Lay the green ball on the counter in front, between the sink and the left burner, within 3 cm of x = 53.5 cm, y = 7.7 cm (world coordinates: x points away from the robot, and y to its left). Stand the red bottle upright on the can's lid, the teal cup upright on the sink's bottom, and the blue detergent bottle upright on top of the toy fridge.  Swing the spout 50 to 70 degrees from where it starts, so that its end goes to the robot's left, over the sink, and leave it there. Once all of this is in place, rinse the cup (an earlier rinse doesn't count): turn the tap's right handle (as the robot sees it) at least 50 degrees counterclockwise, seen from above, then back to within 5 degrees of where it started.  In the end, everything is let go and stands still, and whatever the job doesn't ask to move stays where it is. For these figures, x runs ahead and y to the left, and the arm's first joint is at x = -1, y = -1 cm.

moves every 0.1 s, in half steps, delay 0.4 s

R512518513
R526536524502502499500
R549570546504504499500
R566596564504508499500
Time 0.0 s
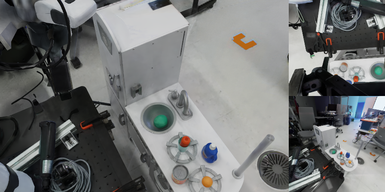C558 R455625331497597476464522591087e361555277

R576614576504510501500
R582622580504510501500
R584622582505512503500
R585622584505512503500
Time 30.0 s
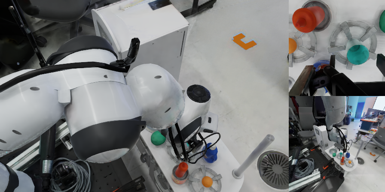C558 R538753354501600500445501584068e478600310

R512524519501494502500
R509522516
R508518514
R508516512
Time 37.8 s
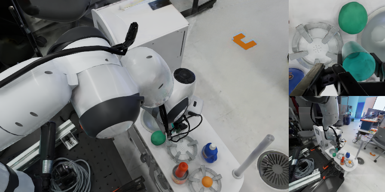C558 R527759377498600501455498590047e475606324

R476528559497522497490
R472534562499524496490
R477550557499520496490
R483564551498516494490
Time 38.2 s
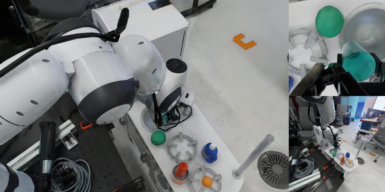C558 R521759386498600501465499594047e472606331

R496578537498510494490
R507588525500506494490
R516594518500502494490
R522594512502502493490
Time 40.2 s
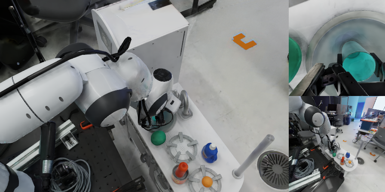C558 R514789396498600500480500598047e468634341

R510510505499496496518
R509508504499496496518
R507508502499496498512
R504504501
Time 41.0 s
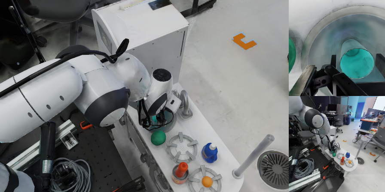C558 R515790398500600500477500597065e466637342

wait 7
R486466489
R477434479
R480390481
R487352483
R497350484499488498496
R499364484499476498500
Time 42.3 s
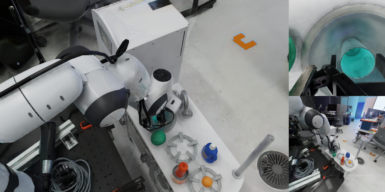C558 R515789397500600500477500597065e466634342

R498390480499462498491
R498410478498452499494
R500422479498448499490
R503424482498446499495
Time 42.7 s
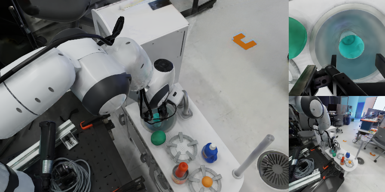C558 R517771398501600500472500596061e468620341

R506424486499444498491
R509422487499444498494
R511424488499444498489
R513426488499444498495
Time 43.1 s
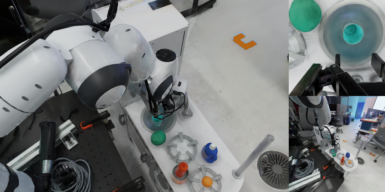C558 R520760397503600500450501587050e468609338

R516432489499444498490
R516436489499444496495
R521444492499444496490
R523450493499444496494
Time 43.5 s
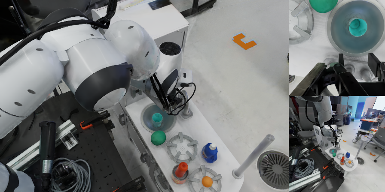C558 R524750397504600501429502570039e470603333

R528456496499444496489
R535462500501444496495
R547468505501444496490
R555474509500444494494
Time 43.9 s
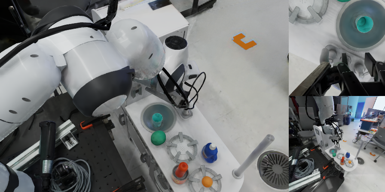C558 R529743396505600502412503548028e471599329

R560484514500444494490
R566494518500444494495
R565506523503444495491
R565514523503444495495
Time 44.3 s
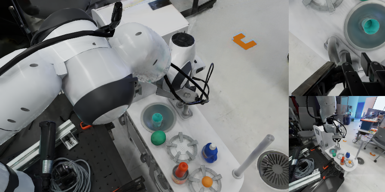C558 R534738395505600503403505522017e473599325

R563524523503444495489
R561532522502446493495
R550546521503462495500
R541554519503478495500
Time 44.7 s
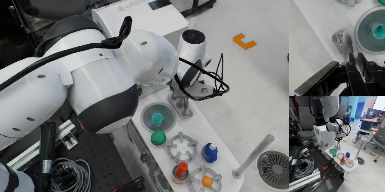C558 R542736396506600504400506494006e475603322

R533556520503490495500
R528550519503494495500
R525542520503496495500
R523530521503496495500
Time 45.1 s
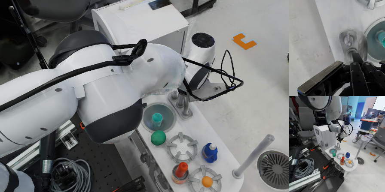C558 R548741397505600506404507473001e477611321

R519524522503496495500
R516520520501498496500
R514520519
R511520518
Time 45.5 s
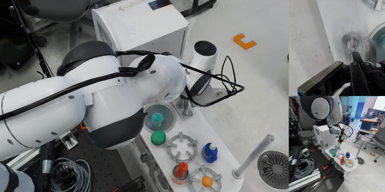C558 R550747397505600507404507472001e478618322

R511520516500498494500
R512514513500498494500
R512508513500496494500
R514504513500496494500
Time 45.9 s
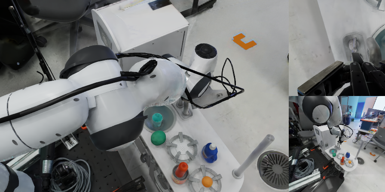C558 R551750398505600507404507472001e478621323

R514502513500496494500
R512502513500498494500
R512502513500498494500
R510502512
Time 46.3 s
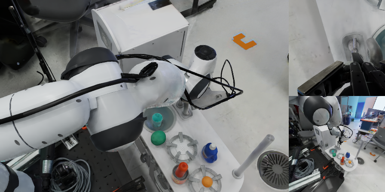C558 R551752398504600507404506472001e478623323

R507502508
R506502505
R505502503
R502500501
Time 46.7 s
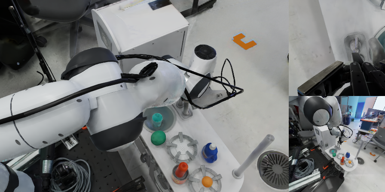C558 R552752399506600507405508471001e478623324

hold
hold
hold
hold
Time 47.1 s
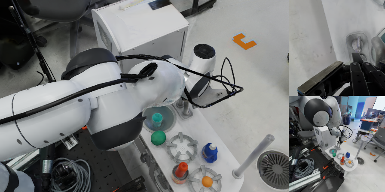C558 R552752399507600507405509470001e477624324

hold
hold
R482500495
R466500491
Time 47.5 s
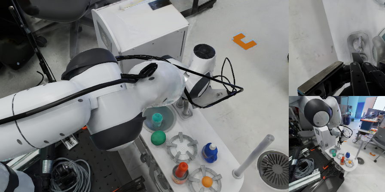C558 R553752400507599507405509471001e477624324

R450498485
R440494480
R435486477
R431484476
R443482477
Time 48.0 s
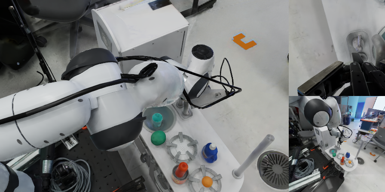C558 R550754400508599508405510471001e478623324

R449482482
R456482484
R459482487
R463482488
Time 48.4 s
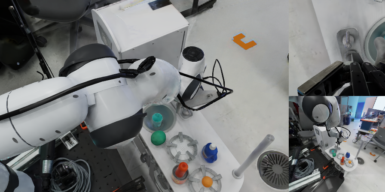C558 R543754400508599509405510471001e478620324

R468482491
R471484492
R472484491
R473484493
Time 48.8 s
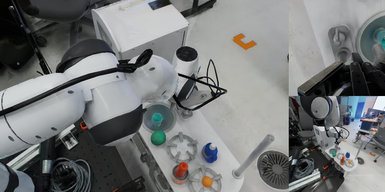C558 R538754400507599509405510472001e477617324

R476484490
R482484489
R488484487
R490484486
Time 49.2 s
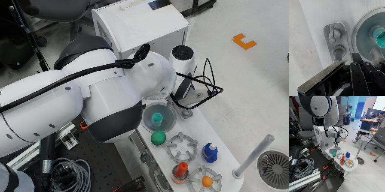C558 R535754401507599509405509472001e477615325

R492484486
R492486486
R492486488
R493490492
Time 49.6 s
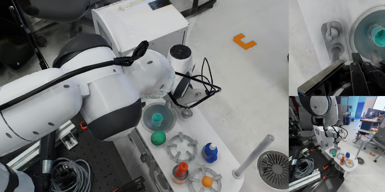C558 R534754402507599508405509472001e476614325

R494494495
hold
hold
R501504502
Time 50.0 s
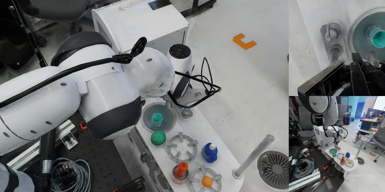C558 R533752400507599507405509471001e476612325

R503504503
R503504503
R503502503
R503502503
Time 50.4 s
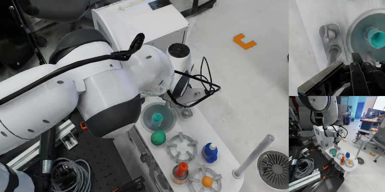C558 R533751400507599507405509471001e476611325

R503502503
R503502503
R503502503
R516486483498498501514
R531470464494496500511
R545464439492494500522
R554460420488492501513
R553464412487492504512
R551472410487490506517
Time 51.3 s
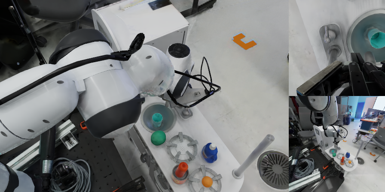C558 R534751399508599507405510471013e476610324

R545478412487490506514
R542482417489490505511
R543482419490490507516
R547484418487490506514
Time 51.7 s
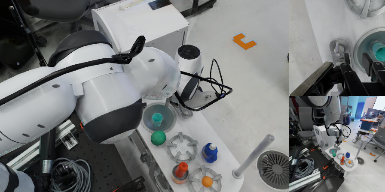C558 R543746388509600502406509468029e477608320

R547484418487490506511
R549492417489492505516
R549500417490492507514
R546506422490492507514
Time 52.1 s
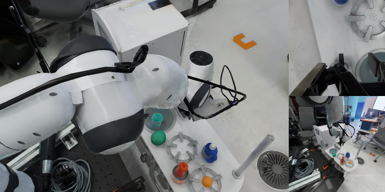C558 R551744376509600497407507464052e479606315

R532508445492492509506
R527518457494494508510
R521522465496494507510
R522526467496494507510
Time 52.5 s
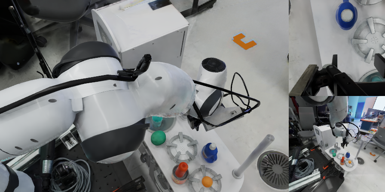C558 R559743363509599491408505461068e480607311

R520524467496496507500
R519522472498496507500
R514518477498498507500
R511516480500498506505
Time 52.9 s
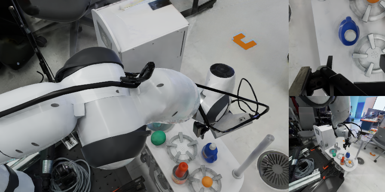C558 R563744357509599488409504459078e480609310

R509516481498498507505
R509516481498496507500
R511516480498496507500
R510514483500498506500
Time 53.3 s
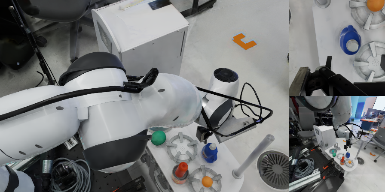C558 R566746354509599487409503458080e481611309

R506512486500498506500
R501512489500498506500
R500510492500498506500
R498510492500498506500
